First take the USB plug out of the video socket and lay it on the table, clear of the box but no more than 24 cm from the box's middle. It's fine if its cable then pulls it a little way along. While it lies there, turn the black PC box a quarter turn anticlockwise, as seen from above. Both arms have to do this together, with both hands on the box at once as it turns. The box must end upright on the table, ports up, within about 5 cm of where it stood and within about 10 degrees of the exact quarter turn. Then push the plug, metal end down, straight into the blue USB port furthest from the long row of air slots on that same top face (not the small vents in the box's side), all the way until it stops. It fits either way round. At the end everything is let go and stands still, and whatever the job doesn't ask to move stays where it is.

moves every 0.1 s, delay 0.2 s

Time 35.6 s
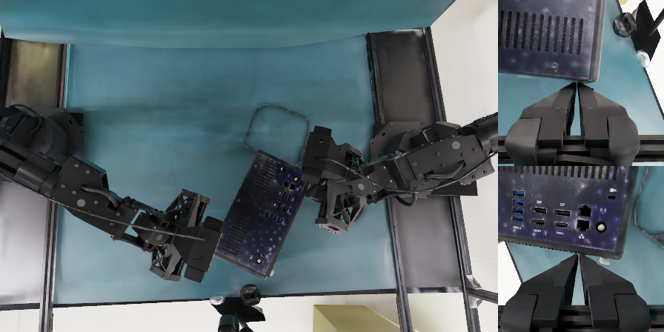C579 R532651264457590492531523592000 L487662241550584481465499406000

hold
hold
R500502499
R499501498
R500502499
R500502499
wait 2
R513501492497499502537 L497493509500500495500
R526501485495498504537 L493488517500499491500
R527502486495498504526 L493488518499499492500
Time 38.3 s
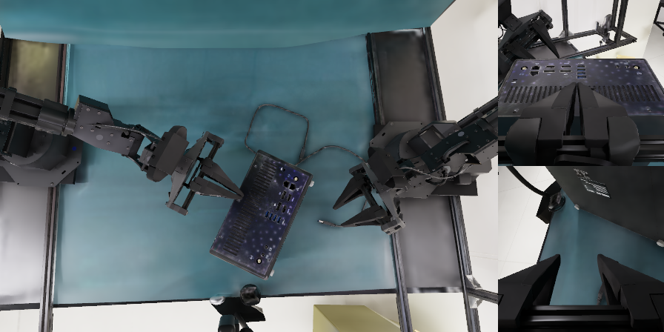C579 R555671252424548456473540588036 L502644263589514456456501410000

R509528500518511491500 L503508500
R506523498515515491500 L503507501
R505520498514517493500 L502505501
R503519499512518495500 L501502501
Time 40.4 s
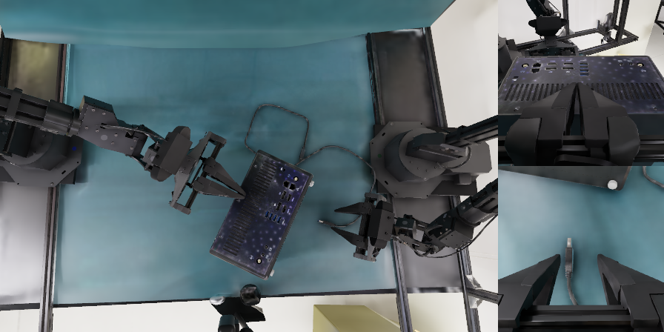C579 R558694252425564518525501597036 L503646263589515457456500410000

R496504497500499500494
R495504497
R494505497
R495504498
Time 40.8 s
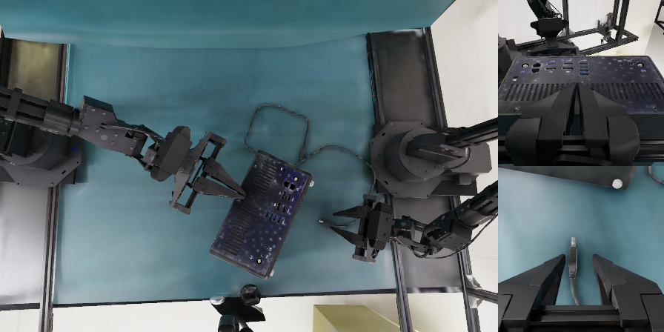C579 R557695250425564517523501597027 L503646263589515457456501410000

R495505498
R495506498
R496505499
R497505499
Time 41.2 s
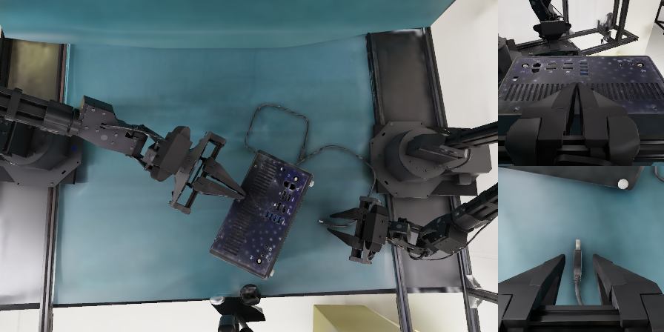C579 R556697249425564517523501597027 L503646263589515457456501410000

R498507499
R498506499
R498506500
R498507501
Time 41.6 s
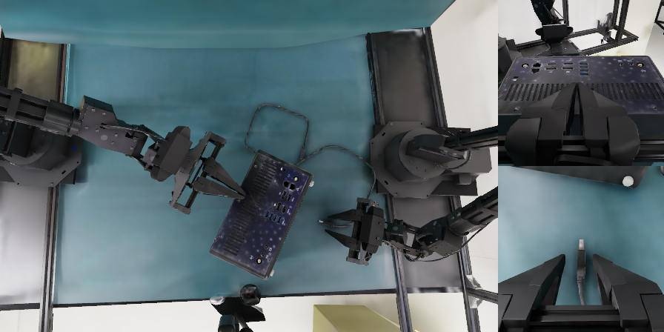C579 R555699249425564517523501597027 L503646263589515457456501410000

R499505501
R500506501
R500507501
R499505501
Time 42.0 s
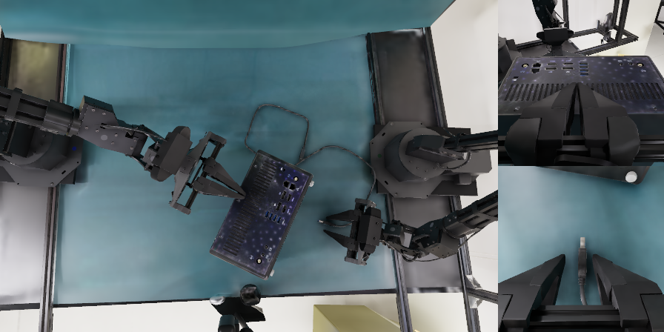C579 R555701249425564517524502597027 L503646263589515457456501410000

R500500500
hold
hold
hold
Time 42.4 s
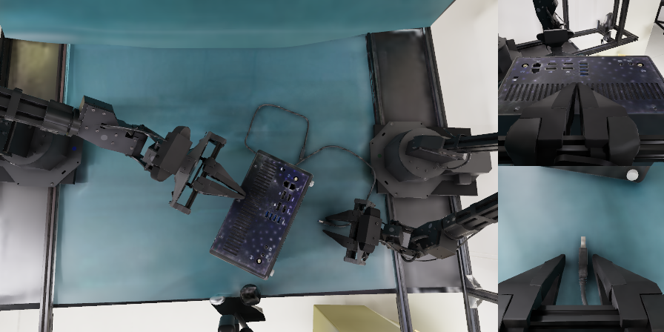C579 R555701248424563517524502597026 L503646263589515457456501410000

hold
R500500500
hold
hold
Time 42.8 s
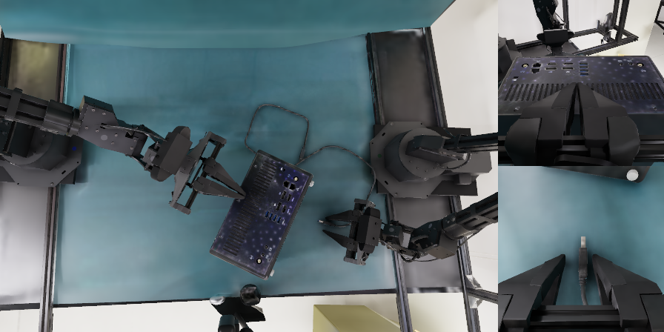C579 R555701248425563517524502597026 L503646263589515457456501410000

hold
hold
R500500500500500501474
R500500501500500501474
R500500501500500501487
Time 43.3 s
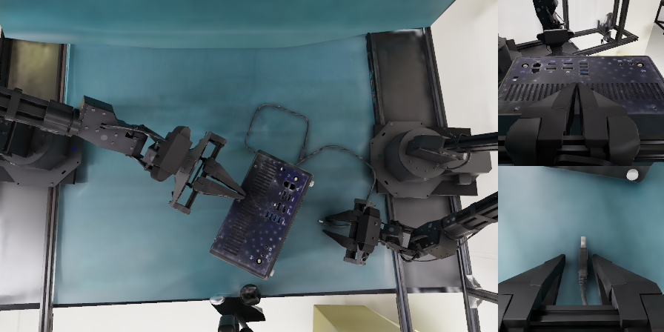C579 R555701248425564517524502597010 L503646263589515457456501410000

R500500501500500501494
R500500501500500500494
R500500501501500500494
hold
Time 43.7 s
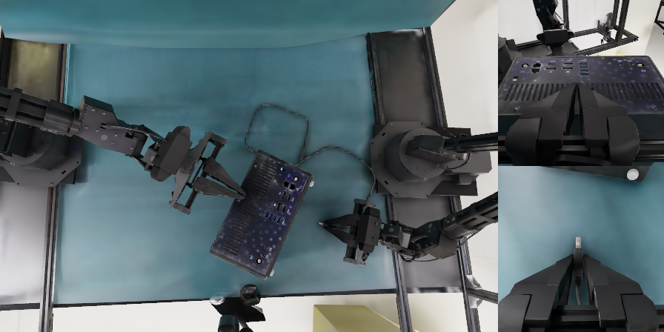C579 R555701248425563517524502597007 L503646263589515457456501410000

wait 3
R500484500495498499494
R500468500491495497494
R500464500484494497494
R499470501480494497494
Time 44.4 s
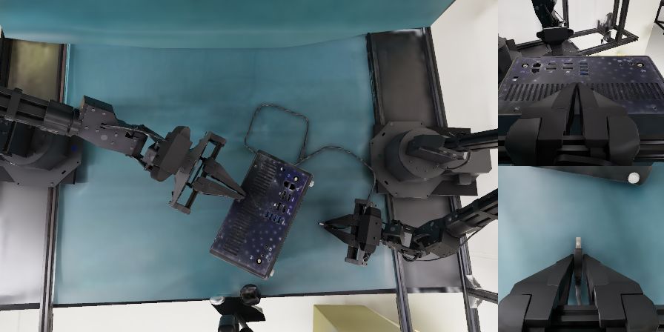C579 R555696247425565512520506598007 L503646263589515457456501410000

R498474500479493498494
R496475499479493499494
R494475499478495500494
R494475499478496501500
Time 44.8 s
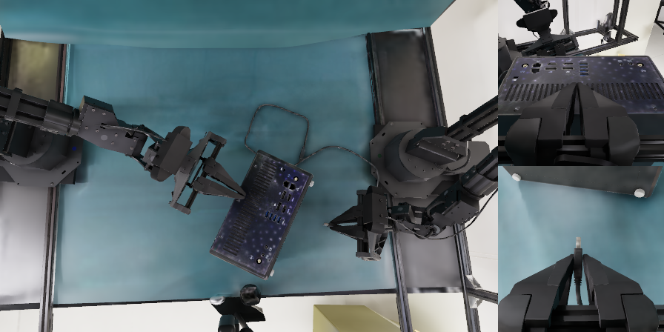C579 R554684248427567486513533594000 L503646263589515457456501410000

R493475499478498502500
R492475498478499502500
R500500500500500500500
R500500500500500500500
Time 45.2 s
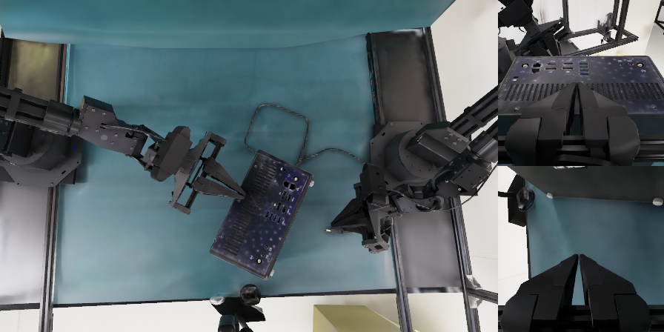C579 R552676249426560470512555582000 L503646263589515457456501410000

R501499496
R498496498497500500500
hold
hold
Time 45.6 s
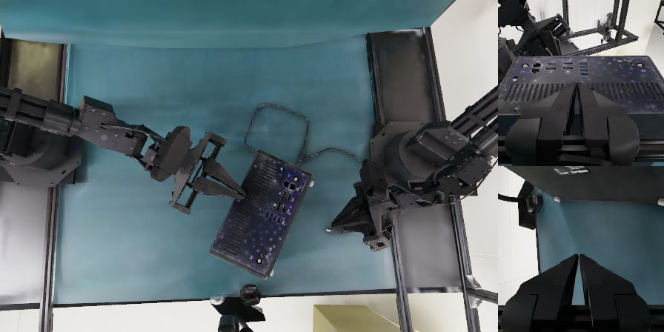C579 R552675249426560469512556582000 L503646263589515457456501410000

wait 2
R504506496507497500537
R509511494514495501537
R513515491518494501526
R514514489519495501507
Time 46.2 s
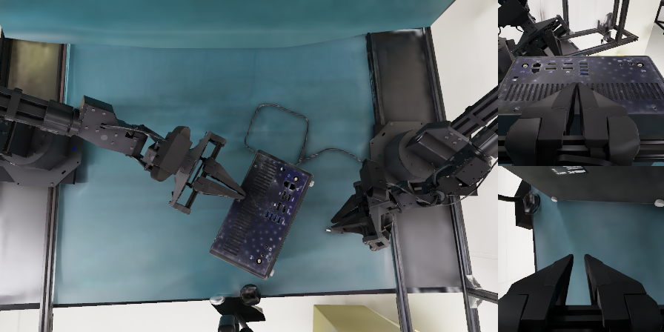C579 R553678249427563473510549587029 L503646263589515457456501410000

R513513488519497502500
R513514489519499502500
R511514490518501502500
R508512492515503502500
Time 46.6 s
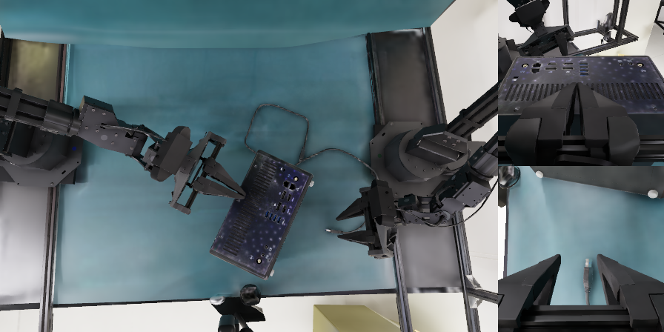C579 R559685246427567486505526597036 L503646263589515457456501410000

R506508494511504502500
R503507495508504502500
R501507495505503502500
R500506496503503502500
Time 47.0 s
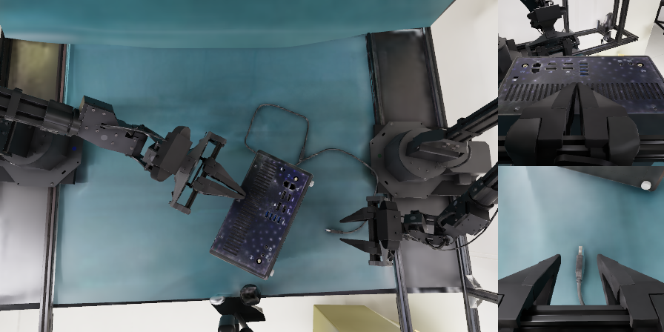C579 R561690245425566501508507599036 L503646263589515457456501410000

R501505496502503502500
R501505496502503502500
R501505496502503502500
R500503496
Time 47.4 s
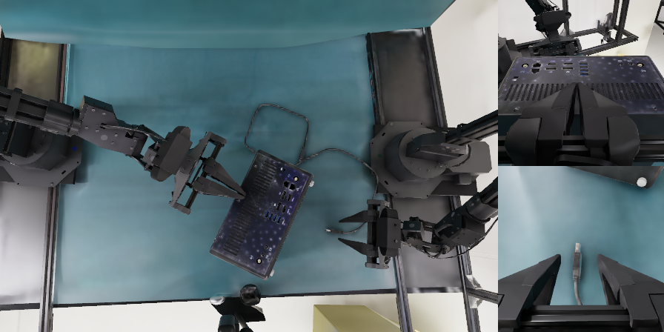C579 R561693245424565507511502599036 L503646263589515457456501410000

R500500496
R500498496
R500497496
R500497496
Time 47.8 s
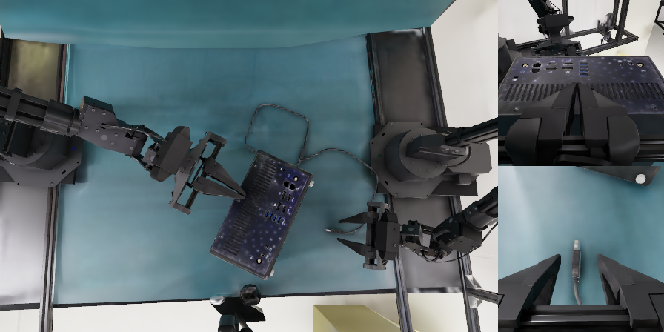C579 R561694245424564509512500599036 L503646263589515457456501410000

R500497496
R501498497
R501498498
hold
hold
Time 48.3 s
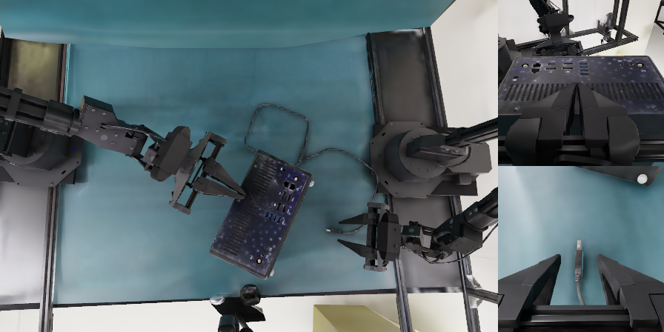C579 R562694244424564509512502599036 L503646263589515457456501410000

hold
hold
hold
R498503500500501500490
R496505500500501500490
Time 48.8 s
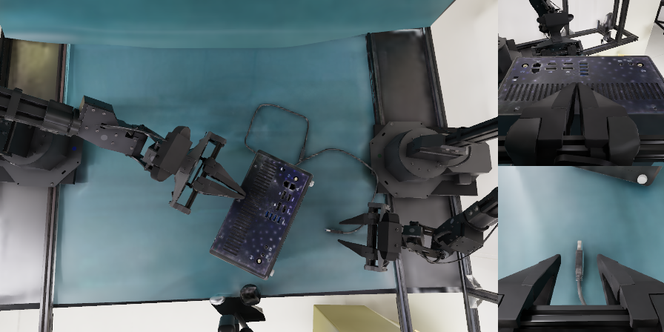C579 R562693244423564508513502599034 L503646263589515457456501410000

R496506500501501499494
R495507501
R494508502
R494507502
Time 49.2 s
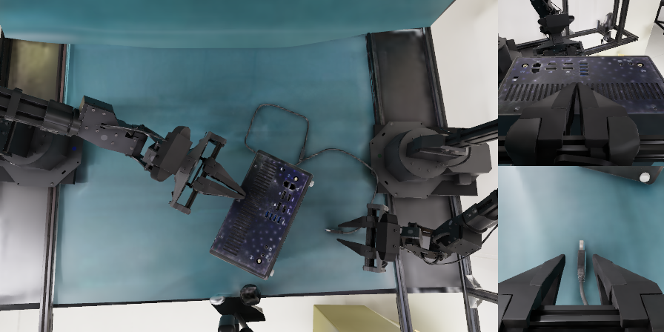C579 R561695243424564509514502599027 L503646263589515457456501410000

R496508502501501500500
R497509501
R497508502
R498508501
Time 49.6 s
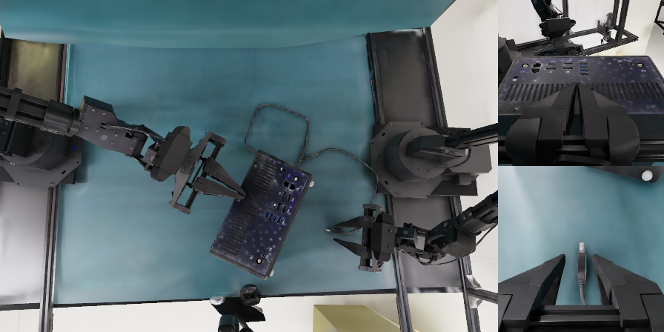C579 R560697243424564510514502599027 L503646263589515457456501410000

R498508502
R499507501
R499507502
R499508502
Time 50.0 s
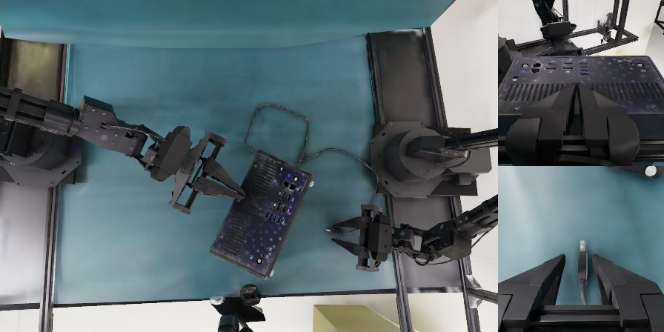C579 R559699243424564510514502599027 L503646263589515457456501410000

R499508502
R499508503
R499509503
R500500500500500500500
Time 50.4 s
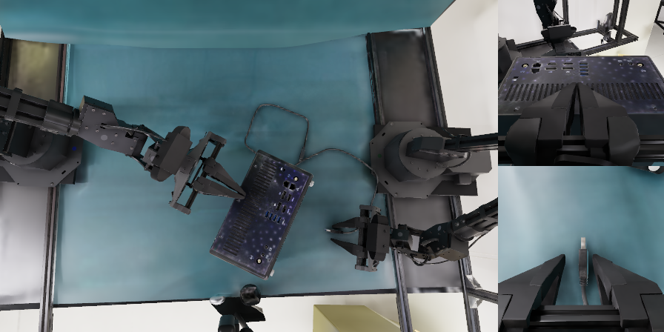C579 R559701243423563509514503599027 L503646263589515457456501410000

R500500500
hold
hold
hold
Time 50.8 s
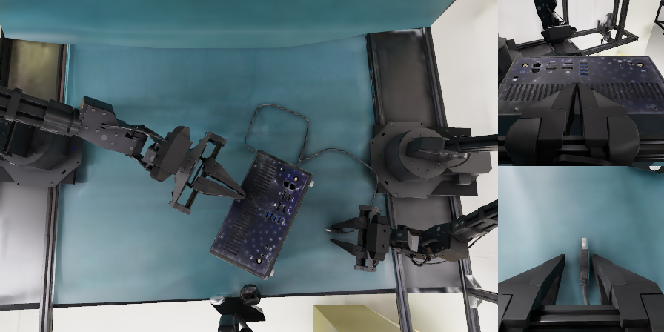C579 R559701243423563509515503599027 L503646263589515457456501410000

R500500501
hold
hold
hold
hold
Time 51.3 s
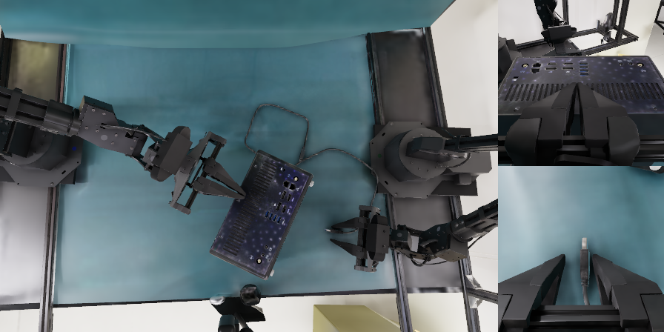C579 R559701243423564509515503599027 L503646263589515457456501410000

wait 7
R500500500500500501474
R500500501500500501474
R500500500500500501487
R500500500500499500494
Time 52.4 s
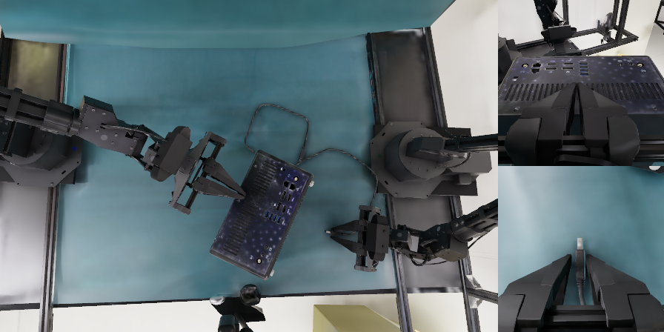C579 R559701243424564510515503599007 L503646263589515457456501410000

R500500500500499500494
R500500500500499500494
hold
hold
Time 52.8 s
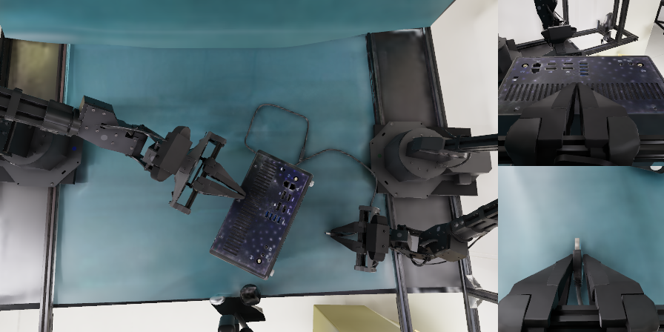C579 R559701242423564509514503599007 L503646263589515457456501410000

hold
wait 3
R500484500496498498494
R500468500492496497494
R498464500485494496494
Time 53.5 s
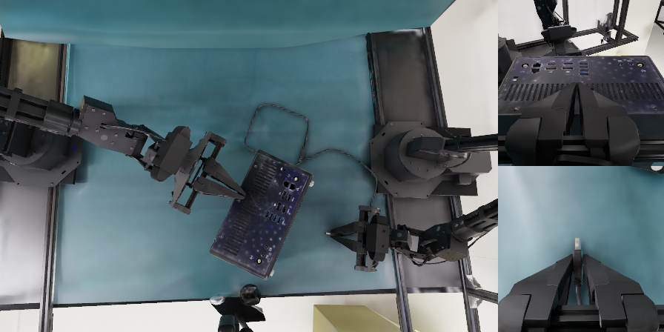C579 R559700242424564507513504599007 L503646263589515457456501410000

R497469501481494495494
R496474501480494496494
R494474500479495498494
R492475500479496499494
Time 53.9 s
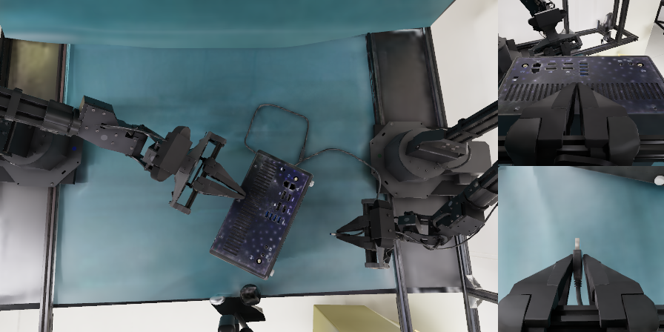C579 R559686243428568484506528596007 L503646263589515457456501410000

R491474501479498499494
R490475502479500500494
R489475502478501500494
R489476501479502500494
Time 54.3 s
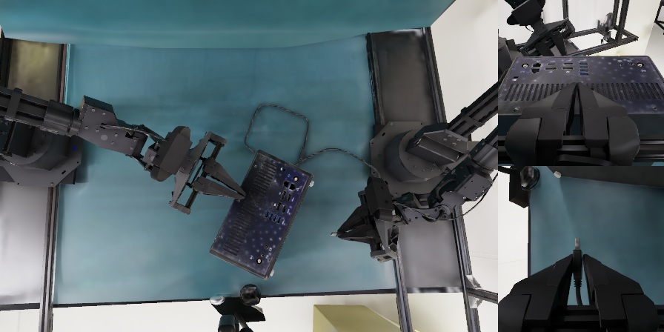C579 R556678244429563467505551586007 L503646263589515457456501410000

R488476502480503499494
R488476501481504497494
R488476502481505496494
R487474500481505495494
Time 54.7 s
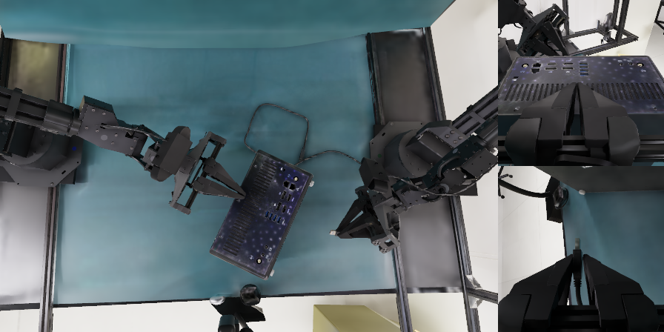C579 R553668246429553453513575565007 L503646263589515457456501410000

R485471499481505495494
R484469498481505495494
R484468498480506495494
R484468498479506494494
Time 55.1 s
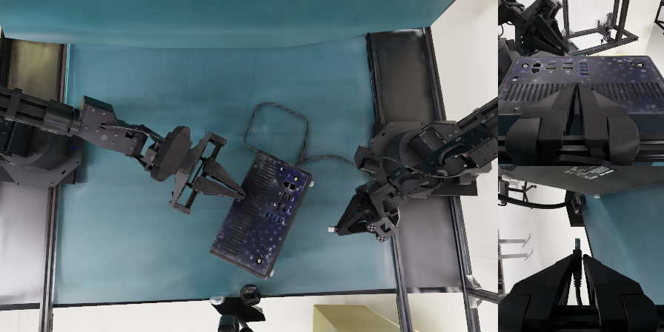C579 R550661247430548447525586545007 L503646263589515457456501410000

R484467498479506493494
R483467498480506492494
R483467498482505491494
R483468499483505490494
